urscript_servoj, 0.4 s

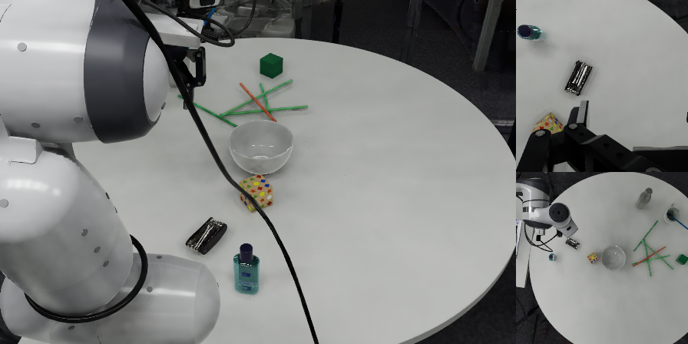R joints 7 -21 -1 -129 7 99 0, 399 71 354, -16 7 -98, -6 99 9, 88. Camera -400 -254 910, 75 15 -64, 19 -98 0
servoj([0.1135, -0.3666, -0.0087, -2.2486, 0.1192, 1.7325, 0.0064])
rq_move(0)

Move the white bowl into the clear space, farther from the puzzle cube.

servoj([0.1172, 0.1562, -0.0053, -1.8788, -0.0530, 1.9351, 0.1347])
